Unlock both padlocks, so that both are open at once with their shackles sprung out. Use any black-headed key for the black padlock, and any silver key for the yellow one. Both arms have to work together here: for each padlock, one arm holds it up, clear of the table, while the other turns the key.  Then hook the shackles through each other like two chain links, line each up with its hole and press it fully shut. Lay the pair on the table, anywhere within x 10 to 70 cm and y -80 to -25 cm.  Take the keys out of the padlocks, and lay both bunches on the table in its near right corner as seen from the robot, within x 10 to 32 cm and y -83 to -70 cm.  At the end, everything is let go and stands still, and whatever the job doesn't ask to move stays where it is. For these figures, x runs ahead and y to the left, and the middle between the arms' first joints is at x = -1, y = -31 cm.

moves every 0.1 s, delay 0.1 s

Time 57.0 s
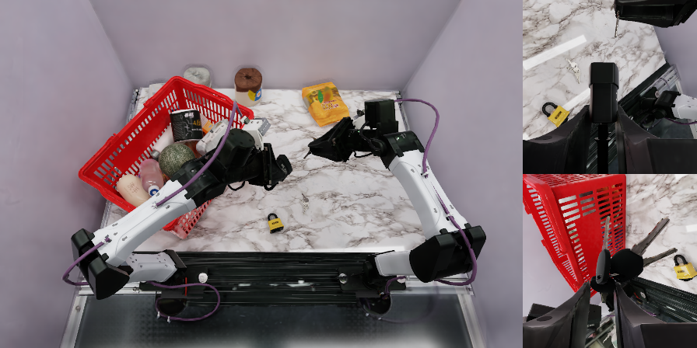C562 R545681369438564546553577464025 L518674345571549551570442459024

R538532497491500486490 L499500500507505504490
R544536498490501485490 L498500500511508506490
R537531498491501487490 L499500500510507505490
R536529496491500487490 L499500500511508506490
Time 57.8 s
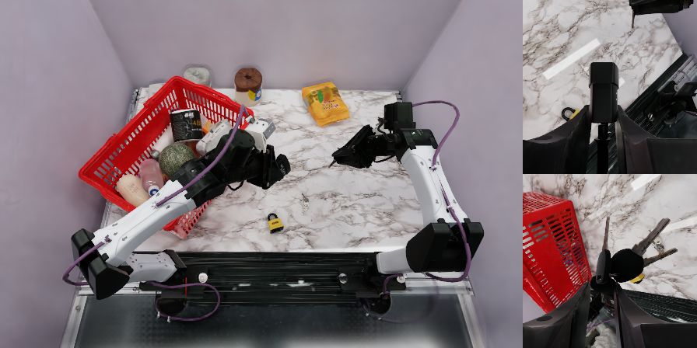C562 R564693369454579541564562454025 L517675346571549551570455445024

R539527490489499487490 L499499499513510506490
R545529489488500486490 L499499498515511507490
R538525489489499488490 L499499497512510506490
R537524487488499489490 L499500496512510506490
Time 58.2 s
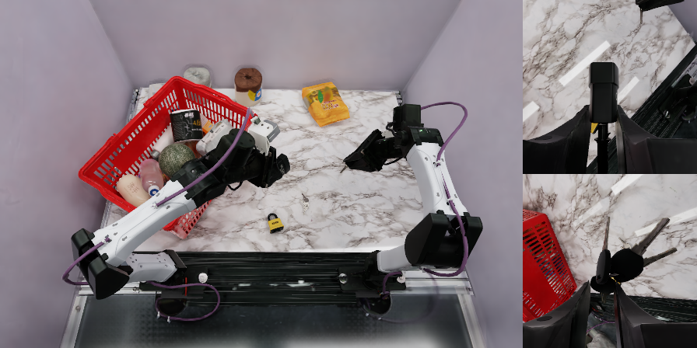C562 R575700368463585537569552450025 L517675347572548551568466435024

R539524485488498489490 L499500496513511506490
R545527483486499488490 L499500496514512507490
R537523485488499490490 L499500495512510506490
R536523482487498489490 L499501495512511506490
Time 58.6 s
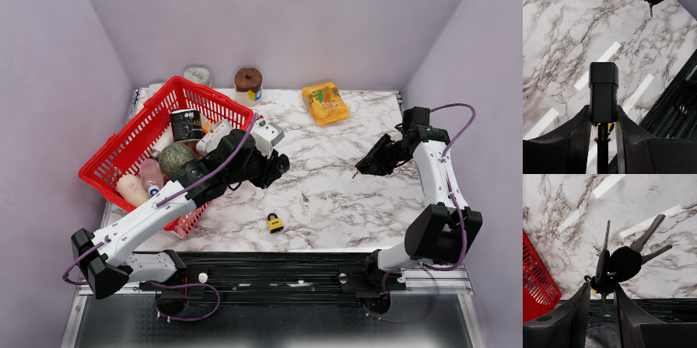C562 R586705366472590532573542446025 L516675347572547550565478428024

R537523480486498489490 L499502495512511506490
R544527477484499488490 L498502495514512507490
R537524479485499491490 L499502495511510506490
R537524477484498491490 L499502494512511506490
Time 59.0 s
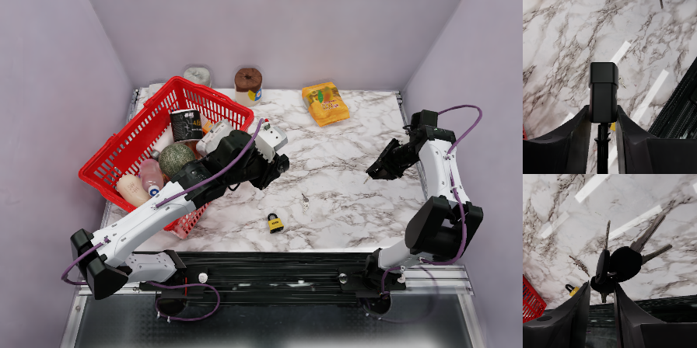C562 R598711364482595525576530442025 L516675347573547550560491420024

R536524474483498491490 L500502495512512506490
R542526471482498491490 L499502495514513507490
R535522473484498492490 L500502494511511506490
R534523472483498493490 L500501494512511506490
